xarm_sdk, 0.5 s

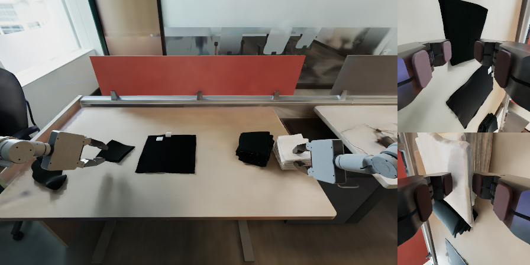R 718 -475 104, 74 0 -68, -68 2 -74, 44. L 776 508 75, 66 -24 -71, 67 -24 71, 52. Base. Camera 56 2 766, 79 0 -61, 0 -100 0
right.set_servo_cartesian([718.1, -475.3, 104.2, -132.6, 0.6, -90.6])
right.set_gripper_position(368)
left.set_servo_cartesian([776.1, 508.4, 75.2, 135.1, 0.2, 70.2])
left.set_gripper_position(432)
base.move(0.0, 0.0, 0.0)

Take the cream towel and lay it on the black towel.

right.set_servo_cartesian([712.4, -478.6, 121.2, -128.3, 0.7, -90.9])
right.set_gripper_position(126)
left.set_servo_cartesian([766.0, 490.7, 102.7, 134.2, 2.3, 69.5])
left.set_gripper_position(461)
base.move(0.2, 0.0, 0.0)
